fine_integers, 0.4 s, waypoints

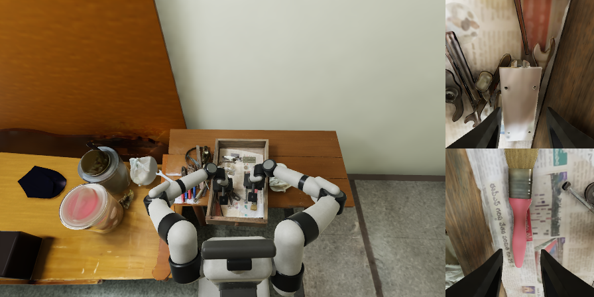R 387 -119 91, -2 -10 -99, 18 98 -11, 34. L 395 59 49, -1 16 -99, -2 99 16, 41. Camera -106 23 1278, 53 1 -85, -2 -100 -3
38739,-11941,9145,-2823,-31141,1665,3403,39478,5860,4948,332,-31274,-2445,4086

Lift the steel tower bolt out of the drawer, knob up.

38732,-12655,3964,-2956,-31043,1734,3407,40051,5512,4497,376,-31335,-1691,4122
